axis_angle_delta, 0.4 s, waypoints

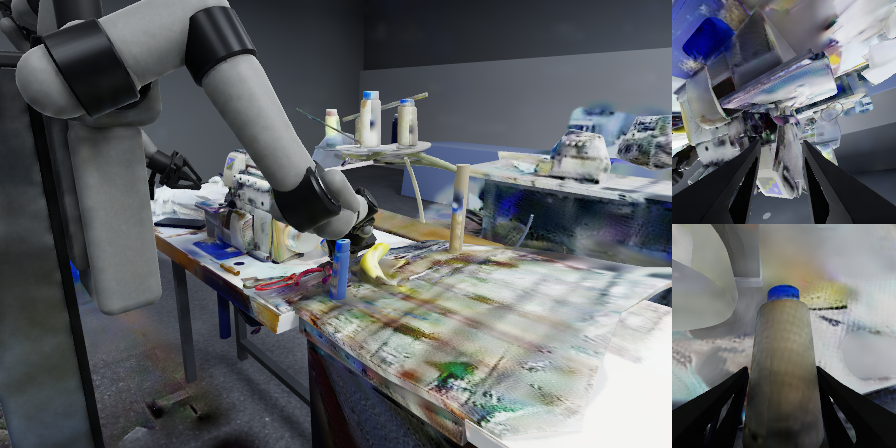R 509 33 13, 18 68 -71, 98 -12 14, 62. L 300 404 167, 79 -22 -57, 44 85 29, 39. Camera -171 -732 388, 63 73 -28, 76 -65 0

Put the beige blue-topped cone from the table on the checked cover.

right position: 0.0 0.0 0.0; rotation: -0.62 -0.76 0.20 0.2; gripper: 3.7
left position: 0.0 0.0 0.0; gripper: 4.0
